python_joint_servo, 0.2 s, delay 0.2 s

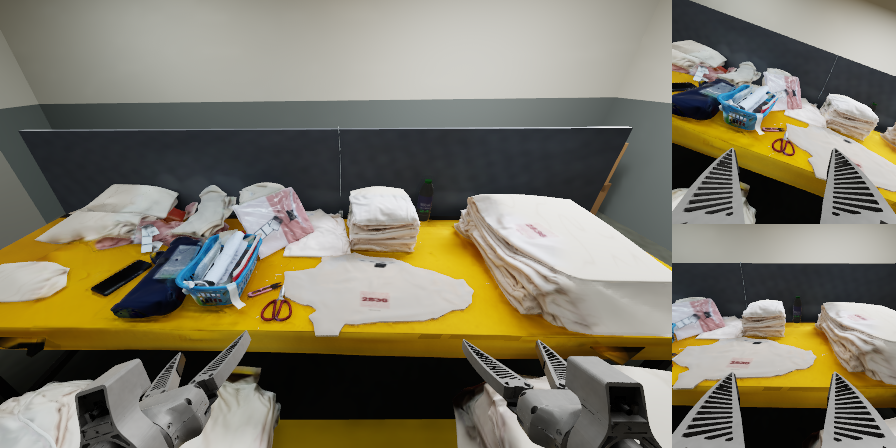R joints -127 4 8 -164 5 -17 5, 352 -267 215, 94 -2 -34, -2 -100 0, 119. L joints 125 -18 -8 -165 -16 25 -14, 356 253 214, 94 -1 -34, 10 -94 32, 119. Base. Camera 45 26 651, 87 0 -50, 0 -100 -1
right.servo_j([-2.218, 0.074, 0.146, -2.867, 0.094, -0.297, 0.092])
right.gripper.move(0.119)
left.servo_j([2.174, -0.320, -0.134, -2.887, -0.274, 0.431, -0.245])
left.gripper.move(0.119)
base.move(0.000, 0.000, 0.000)

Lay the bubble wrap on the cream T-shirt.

base.move(0.020, -0.002, 0.000)
